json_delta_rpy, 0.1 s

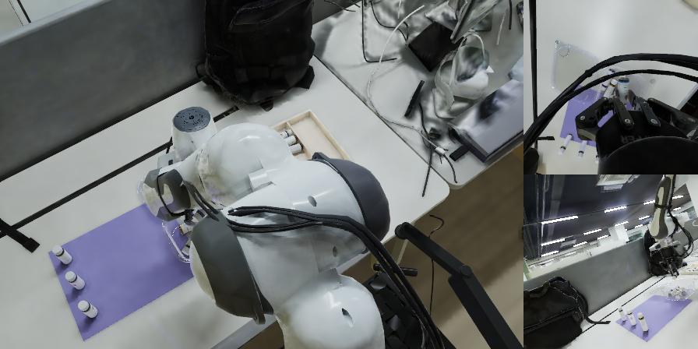R 527 -86 117, 1 3 -100, -95 -30 -2, 22. Camera 37 102 1117, 41 -30 -86, -59 -81 0

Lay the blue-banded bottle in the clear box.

{"arm": {"position": {"x": -5.3, "y": 1.2, "z": -10.9}, "rotation": {"roll": 0.0, "pitch": 0.0, "yaw": 0.3}, "grip": 0.00}}
